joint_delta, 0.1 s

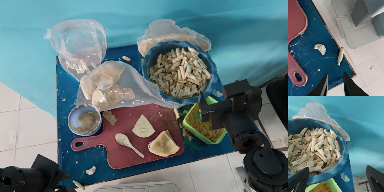R joints 31 -12 2 125 8 -27 0, 445 -246 168, 93 -1 -38, 12 -95 30, 89. L joints -11 58 -35 -126 -31 20 65, 256 169 67, -5 -31 -95, -91 40 -9, 24. Camera 271 -24 569, 39 -5 -92, -7 -100 3

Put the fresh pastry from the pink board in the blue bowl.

R500500500500500500500499 L538485463508462483545501
